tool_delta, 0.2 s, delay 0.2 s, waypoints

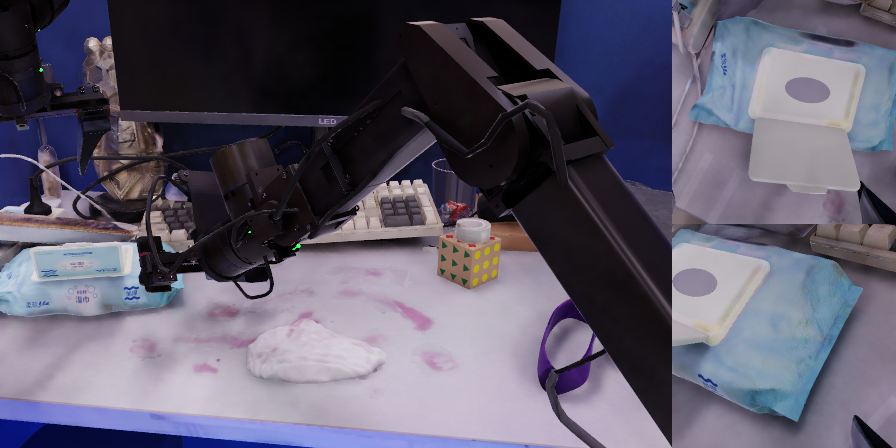R -184 352 719, -66 54 52, 71 24 66, 87. L -322 220 698, -9 94 31, 92 -4 39, 87. Camera 400, 0 37 93, 100 0 0

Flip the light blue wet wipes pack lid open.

R529492482502511498501 L502500499500501499499
